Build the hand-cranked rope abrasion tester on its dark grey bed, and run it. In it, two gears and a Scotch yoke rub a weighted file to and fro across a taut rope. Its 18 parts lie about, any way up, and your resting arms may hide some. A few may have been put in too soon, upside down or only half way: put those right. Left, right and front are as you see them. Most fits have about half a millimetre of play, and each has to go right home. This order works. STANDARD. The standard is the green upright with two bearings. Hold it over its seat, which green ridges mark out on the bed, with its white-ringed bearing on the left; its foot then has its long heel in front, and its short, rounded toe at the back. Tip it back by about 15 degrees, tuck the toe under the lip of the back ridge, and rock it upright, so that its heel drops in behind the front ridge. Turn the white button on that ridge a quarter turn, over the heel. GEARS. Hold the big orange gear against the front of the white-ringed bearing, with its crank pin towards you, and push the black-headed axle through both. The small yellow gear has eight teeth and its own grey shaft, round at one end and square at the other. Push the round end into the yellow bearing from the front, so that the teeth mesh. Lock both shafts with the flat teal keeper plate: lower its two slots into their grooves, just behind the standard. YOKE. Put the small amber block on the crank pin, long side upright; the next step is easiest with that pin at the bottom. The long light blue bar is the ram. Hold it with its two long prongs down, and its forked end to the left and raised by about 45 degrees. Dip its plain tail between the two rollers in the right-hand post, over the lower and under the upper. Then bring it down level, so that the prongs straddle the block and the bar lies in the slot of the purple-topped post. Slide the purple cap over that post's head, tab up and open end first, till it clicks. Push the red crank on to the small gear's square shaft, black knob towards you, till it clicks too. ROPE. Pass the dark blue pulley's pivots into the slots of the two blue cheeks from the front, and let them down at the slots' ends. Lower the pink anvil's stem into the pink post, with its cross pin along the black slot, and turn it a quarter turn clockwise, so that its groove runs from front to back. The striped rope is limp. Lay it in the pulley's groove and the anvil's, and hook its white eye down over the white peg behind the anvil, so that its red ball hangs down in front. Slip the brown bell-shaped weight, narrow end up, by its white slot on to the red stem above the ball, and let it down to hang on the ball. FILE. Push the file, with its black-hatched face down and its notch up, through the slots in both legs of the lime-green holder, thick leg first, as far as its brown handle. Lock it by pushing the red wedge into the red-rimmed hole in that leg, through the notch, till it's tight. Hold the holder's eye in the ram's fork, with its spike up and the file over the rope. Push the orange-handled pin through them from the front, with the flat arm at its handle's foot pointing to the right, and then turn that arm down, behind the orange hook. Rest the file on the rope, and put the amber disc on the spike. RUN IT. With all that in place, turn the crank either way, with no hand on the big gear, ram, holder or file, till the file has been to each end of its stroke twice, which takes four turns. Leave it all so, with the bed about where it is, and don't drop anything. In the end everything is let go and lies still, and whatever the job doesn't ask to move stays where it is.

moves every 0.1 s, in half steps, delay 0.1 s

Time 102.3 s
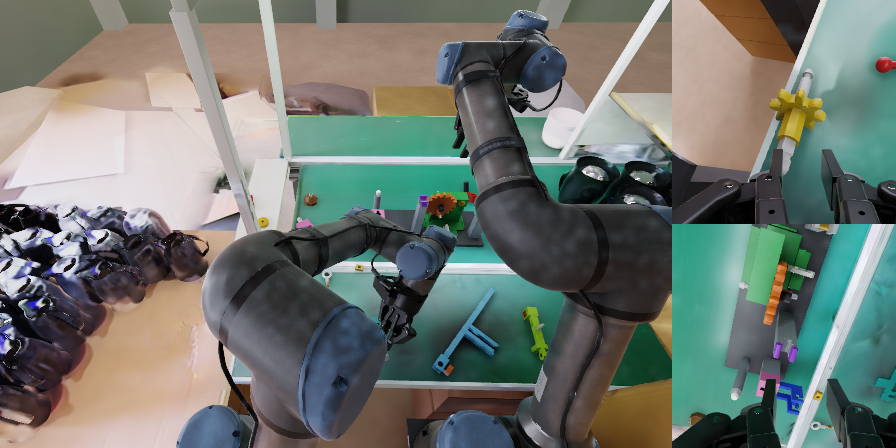C550 R581644433482598495525500403036 L526714329461578452466537587028

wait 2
L503498493501520504500
L508490478500554510500
L513488473499568515500
L510492481498544511500
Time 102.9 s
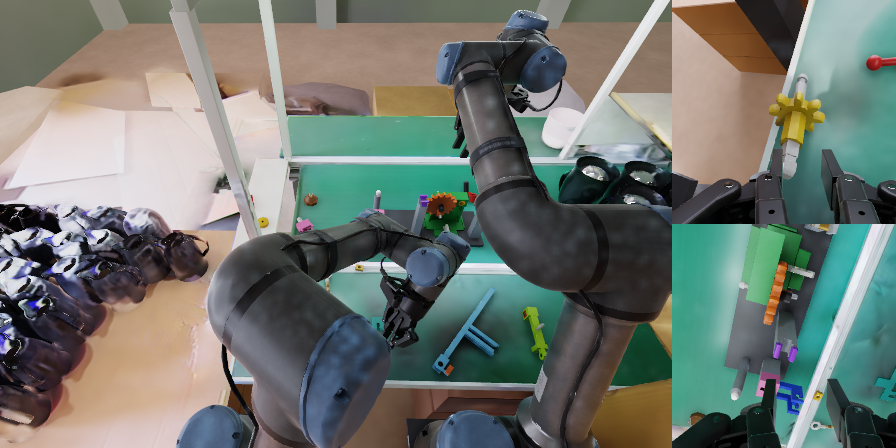C550 R581644433482598495525500403036 L528713326446576464487535593028

L503500495499514504500
hold
hold
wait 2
L492510493500500500514
